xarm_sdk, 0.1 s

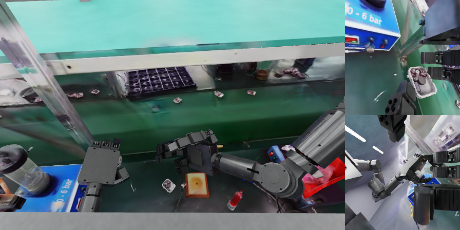R 311 20 293, -24 90 36, -17 -40 90, 73, tips -59 -51 145, -80 -134 144, -56 -154 142, -6 -90 64. L 330 226 184, 19 11 -98, 89 41 22, 32, tips -56 87 124, -65 137 125, -32 136 121, -11 105 32. Base. Camera 59 2 755, 66 1 -75, 0 -100 0
right.set_servo_cartesian([310.5, 20.4, 293.2, 68.3, 14.5, -170.5])
right.set_gripper_position(500)
right.move_thumb(-59.3, -51.0, 145.5)
right.move_index(-79.5, -134.2, 144.2)
right.move_middle(-56.2, -154.3, 142.4)
right.move_ring(-5.6, -90.2, 64.2)
left.set_servo_cartesian([329.9, 226.2, 184.4, 167.6, -1.0, 115.1])
left.set_gripper_position(209)
left.move_thumb(-56.0, 87.2, 123.9)
left.move_index(-65.1, 136.6, 125.0)
left.move_middle(-31.9, 135.7, 120.8)
left.move_ring(-11.1, 104.7, 32.1)
base.move(0.0, 0.0, 0.0)

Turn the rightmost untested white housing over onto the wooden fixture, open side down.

right.set_servo_cartesian([310.5, 20.4, 293.2, 68.2, 14.5, -170.4])
right.set_gripper_position(520)
right.move_thumb(-59.2, -51.2, 145.3)
right.move_index(-79.1, -133.4, 143.9)
right.move_middle(-55.7, -153.5, 142.2)
right.move_ring(-5.7, -90.0, 63.8)
left.set_servo_cartesian([330.1, 226.2, 184.4, 167.5, -1.0, 115.1])
left.set_gripper_position(202)
left.move_thumb(-56.0, 86.4, 124.8)
left.move_index(-64.9, 136.2, 124.8)
left.move_middle(-31.8, 135.3, 120.6)
left.move_ring(-11.1, 104.7, 32.2)
base.move(-1.7, 8.0, 1.1)
